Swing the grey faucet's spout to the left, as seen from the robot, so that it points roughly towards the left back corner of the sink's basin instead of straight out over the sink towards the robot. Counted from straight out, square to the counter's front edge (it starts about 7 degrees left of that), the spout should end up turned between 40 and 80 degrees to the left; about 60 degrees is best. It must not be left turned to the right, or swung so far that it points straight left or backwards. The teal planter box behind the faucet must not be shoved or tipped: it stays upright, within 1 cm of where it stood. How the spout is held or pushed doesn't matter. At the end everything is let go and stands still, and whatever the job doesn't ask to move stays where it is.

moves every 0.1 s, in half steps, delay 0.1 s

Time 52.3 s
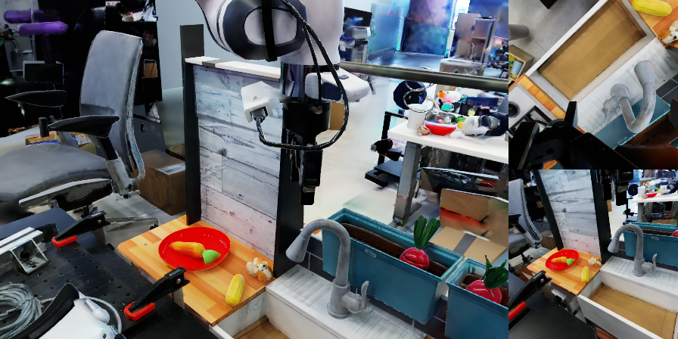C523 R521580402499600500493500600087e426450374

hold
hold
hold
hold
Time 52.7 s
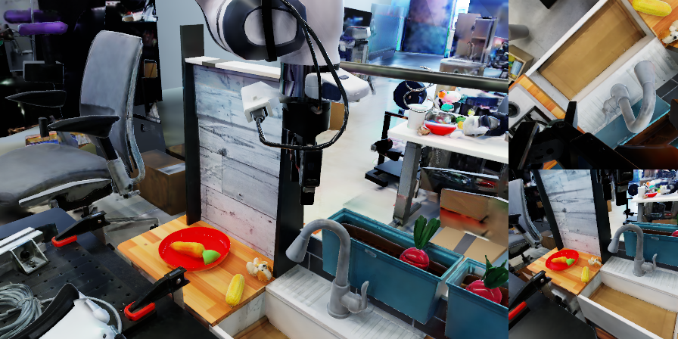C523 R521580402499600500493500600087e426450374

hold
hold
hold
hold
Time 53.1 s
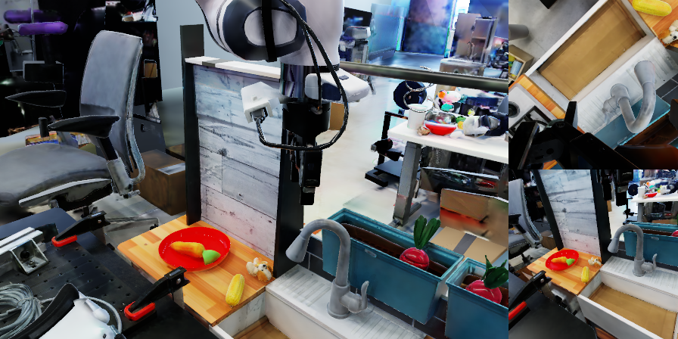C523 R521580402499600500493500600087e426450374

hold
hold
hold
hold
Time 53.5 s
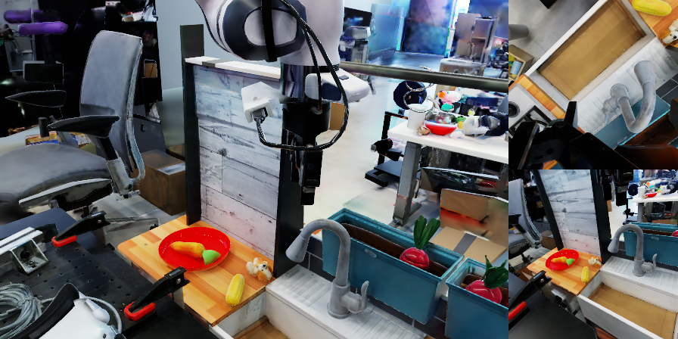C523 R521580402499600500493500600087e426450374

done
